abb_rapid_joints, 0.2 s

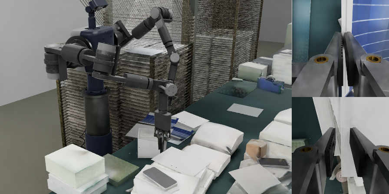R joints -1 67 -17 -66 96 74 -26, 535 -310 158, 0 0 -100, 93 -36 0, 18. L joints -37 101 72 -93 143 32 18, 440 52 187, -4 -46 -89, -10 -88 46, 3. Camera 943 -1677 951, -32 88 -34, 94 34 0
T_ROB_R: MoveAbsJ [-1.1,67.2,-17.1,-65.8,96.4,73.6,-26.4], vmax, fine, tool0;
T_ROB_R: g_MoveTo 18.0;
T_ROB_L: MoveAbsJ [-37.4,101.1,72.2,-93.1,143.0,32.3,18.3], vmax, fine, tool0;
T_ROB_L: g_MoveTo 3.0;

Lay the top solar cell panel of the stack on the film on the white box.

T_ROB_R: g_MoveTo 19.4;
T_ROB_L: MoveAbsJ [-37.5,102.0,70.9,-93.5,142.3,31.0,17.3], vmax, fine, tool0;
T_ROB_L: g_MoveTo 0.3;
